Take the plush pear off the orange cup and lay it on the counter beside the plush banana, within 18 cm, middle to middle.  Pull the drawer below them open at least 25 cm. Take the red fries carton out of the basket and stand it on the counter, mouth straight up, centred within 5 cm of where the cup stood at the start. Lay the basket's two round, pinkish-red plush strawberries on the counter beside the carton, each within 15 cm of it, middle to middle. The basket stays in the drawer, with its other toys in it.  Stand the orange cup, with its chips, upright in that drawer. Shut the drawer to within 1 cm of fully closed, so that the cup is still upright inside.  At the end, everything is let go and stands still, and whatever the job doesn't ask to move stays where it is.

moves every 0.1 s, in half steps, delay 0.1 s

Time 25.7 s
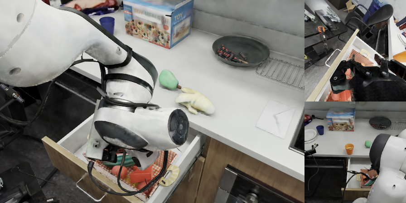C541 R462641379440567544507450586082e429514303

R552474651499460466505
R541474647497458460505
R533472644496458456500
R527470641493458453500
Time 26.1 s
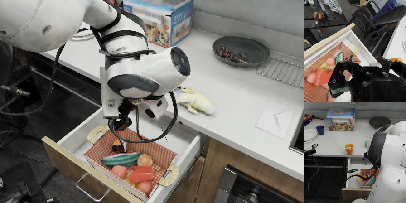C541 R465635398446579529479454586087e430516309

R523470639495458451500
R523468639495458451500
R523470639495456451500
R524470643495456451500
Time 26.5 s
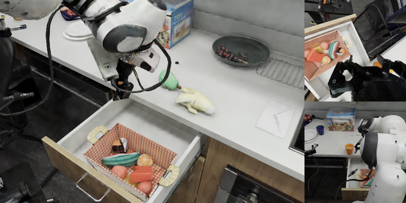C541 R465627416464592513449469580087e429517316

R524472643496456453500
R523476636494460457500
R526480626494462463500
R528490608494468468500
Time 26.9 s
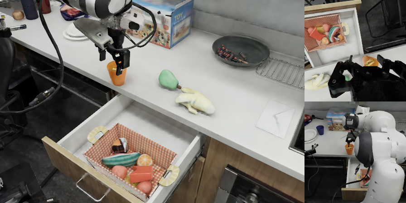C541 R464619434487599504427488567087e428520324

R528496595495474476500
R529508573495482483500
R527516556496486490500
R529522539498492494500
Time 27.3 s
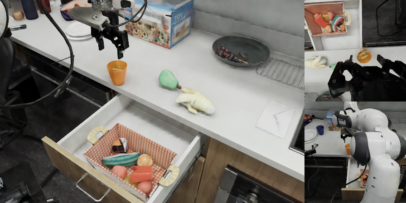C541 R464615444499600501419499559087e428524331

R527526527
R523526520
R520528517
R519528515
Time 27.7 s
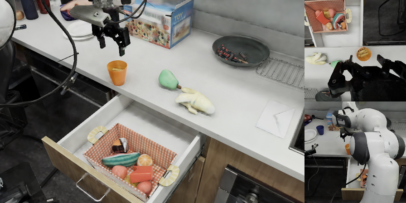C541 R466615445501600500418501558087e429526333

R515526514
R509520511
R505510509
R501500504
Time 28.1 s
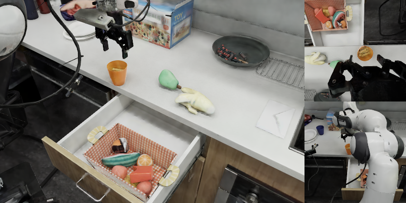C541 R468619447500600500418500558087e431528335

R498494501
R497494497
R499496496
R499498493
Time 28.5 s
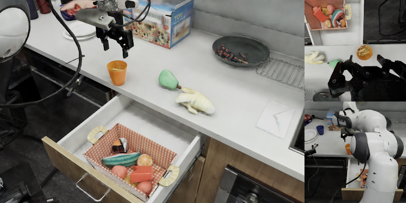C541 R467618448500600500418500557087e432529336

R499498493
R499498493
R499498493
R499498493
R499498493
R499498493
R498500494
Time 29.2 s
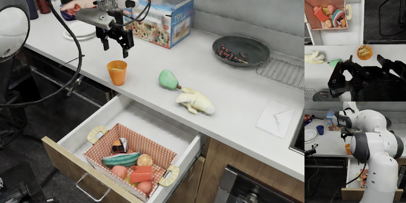C541 R468618448500600500418500557087e431528335

R498500494
R497502497
hold
hold
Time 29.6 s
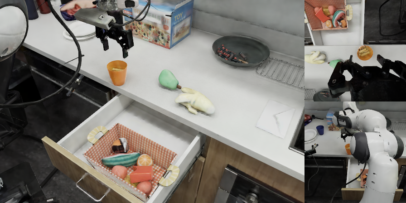C541 R467618447501600500418501557087e431528335

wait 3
R498512507
R498522513
R497546524
R495566536
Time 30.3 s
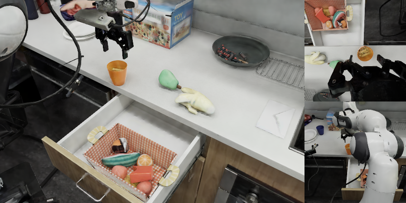C541 R467619447500600499418501557087e431529336

R496578538
R499582535
R502576527
R504570523
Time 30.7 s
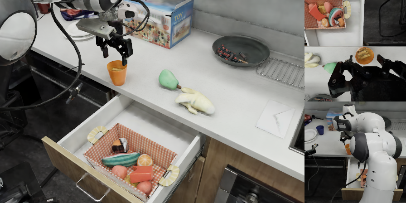C541 R466629449499600499417500556087e433531338

R504558520
R503550519
R503534519
R502526517
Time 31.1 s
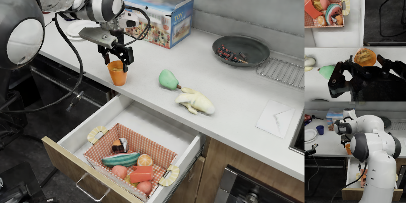C541 R466635450499600499417499556087e434534340

R502518517
R502514517
R502512517502502496460
R503512516502502496460
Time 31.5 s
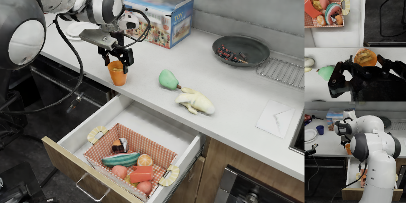C541 R466636450499600499417500556084e434534340

R502512514502502499460
R502512511500502500460
R502512509500502500460
R502512509500502500460
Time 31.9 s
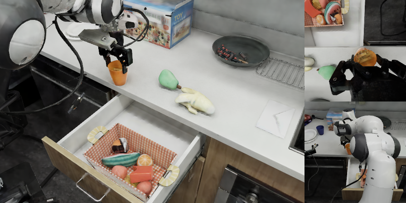C541 R466636451501600500418500557078e434534341

R502512506
R501512504
R501512504
R501512502
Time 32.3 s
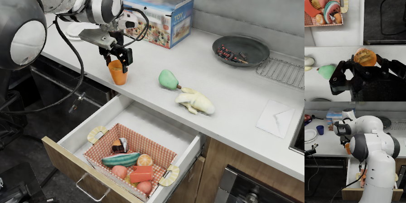C541 R467636451501600500418501557078e434535341

R501512502
R500512500
R500512500
R500512500
R500512500
R500512500
R500512500
R500512500
R500512500
R500512500
R500512500
R500512500
R500510500
R500512500500498503514
R499512498500498503510
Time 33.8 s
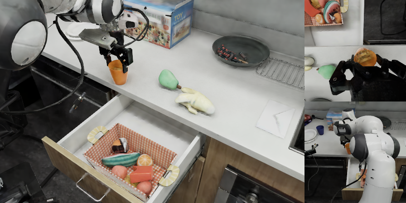C541 R467636452501600500418500557078e434535341

R499510498498498501510
R499510498498498501510
R500504500
R503492500
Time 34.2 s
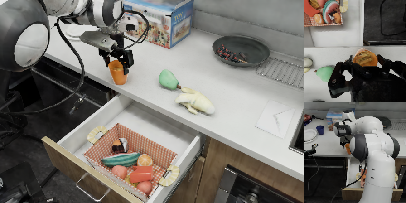C541 R466640451500600499418500557088e435536342

R503484500
R503482500
R500486497
R498490494
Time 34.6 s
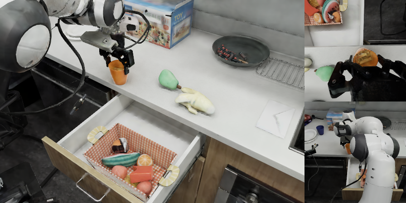C541 R467639453500600501418500557088e435536342

R496494493
R498496491
R500498494
R502498499
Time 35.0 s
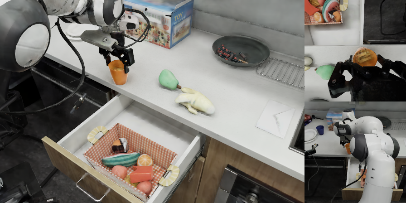C541 R467638452501600500417500556088e435536342

R505500503
R507500508
R507502508
R505504509
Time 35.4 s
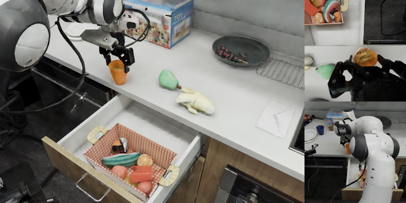C541 R467637452501600500417500556088e435536342

R504506507
R504508507
R504508507
R505508506
R504508507
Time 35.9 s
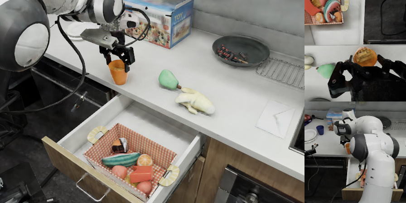C541 R468637453501600500417501556088e435536342

R502508506
R501506504
R500504503
hold
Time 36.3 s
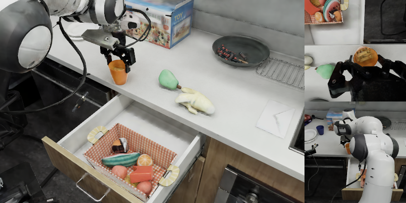C541 R468638453500600500417500556088e435537343

hold
hold
hold
R499498498500500500460
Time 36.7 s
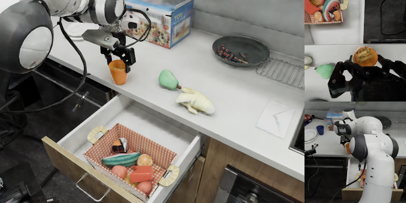C541 R468638454500600500417500556088e435537343

R500498497500500500460
R500498497500500500460
R499500498500500500460
R499500498500500500460
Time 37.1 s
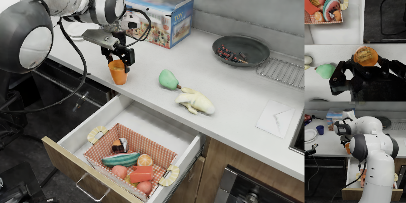C541 R468638454500600500417500556079e435537343

R499500498500500500460
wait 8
R499488498
R499476498
R500460484
R502444472
R505450439
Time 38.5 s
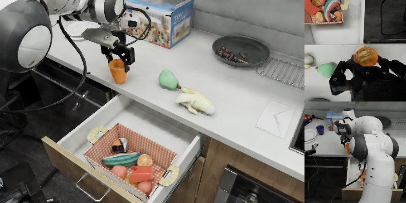C541 R468635453501600499417501556079e435535341

R506462407
R507480377
R505488363
R500504370
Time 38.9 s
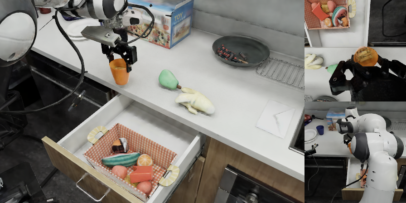C541 R472631440501600498417502556079e432528334

R495514382
R489540414506502500490
R485562444507502502490
R483580472507502502490
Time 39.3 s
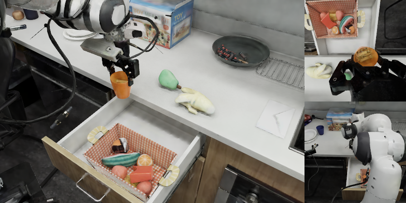C541 R473636426501600497417502556079e430523327

R488588489507502502490
R494592500506502500490
R501596507
R502590511
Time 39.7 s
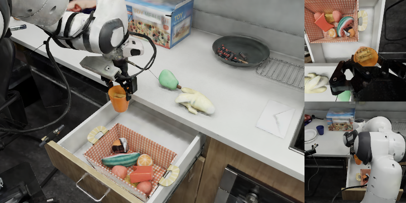C541 R471649422499600498417500556079e432524328

R502584514
R502574517
R502566517
R503560516
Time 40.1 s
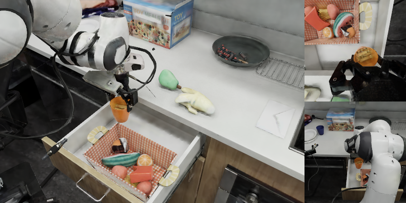C541 R471661422499600498417500556079e436529332

R503558516
R503558516
R505560517
R503556519
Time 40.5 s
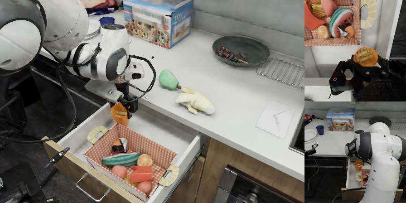C541 R471669422499600498417500556079e438532335

R504552520
R504542520
R506534522
R507520523504504499490
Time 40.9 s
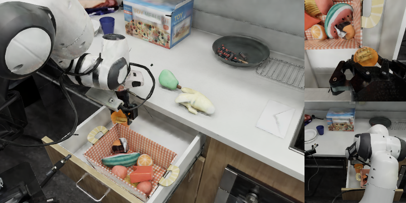C541 R470676421499600498417500556079e440535337

R508512525504504499490
R510506523506504498490
R508504522505502496490
R507504520
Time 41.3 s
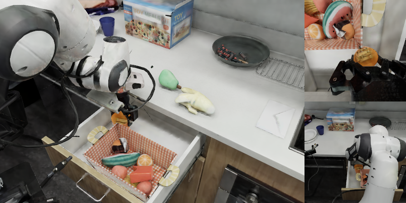C541 R471677422499600498417500556079e441536338

R507504520
R505504517
R503504513
R502502506
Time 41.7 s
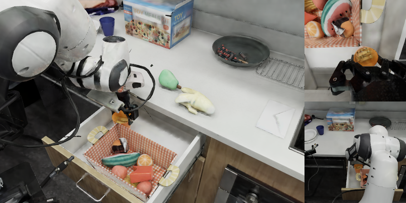C541 R471678424500600500417500556079e441537338

hold
hold
hold
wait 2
R499498498500500500514
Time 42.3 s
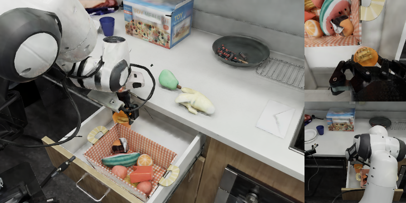C541 R472678424500600500418500557078e441537339

R499498498500500500509
R499498498500500500509
R499498498500500500505
hold
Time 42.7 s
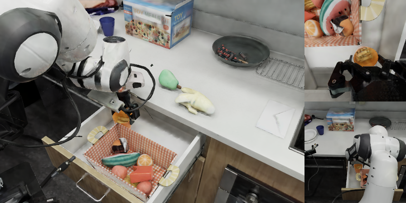C541 R472678424500600500418500557088e441537338

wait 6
R499488498
R499476498
R499444498
R497418497
R494390490
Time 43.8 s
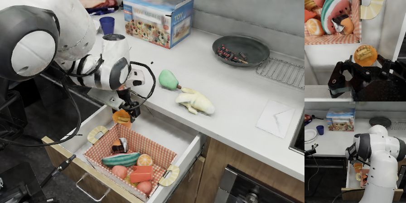C541 R473673426502600501417501556088e439535337

R491374481497500505500
R497388457490492506500
R503408436485484508500
R515440405478472508495
